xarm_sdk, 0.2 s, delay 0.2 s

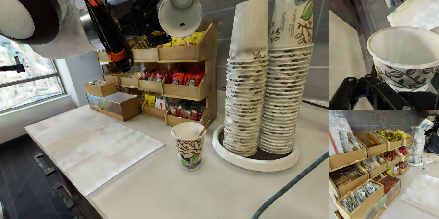R 565 -271 399, 69 -71 12, 44 28 -85, 73. Camera 213 -511 335, 66 64 -39, 66 -74 -11
arm.set_servo_cartesian([564.7, -271.1, 399.4, -82.1, 30.5, -132.0])
arm.set_gripper_position(709)

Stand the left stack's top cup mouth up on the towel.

arm.set_servo_cartesian([546.9, -243.5, 367.8, -87.6, 8.2, -132.7])
arm.set_gripper_position(712)
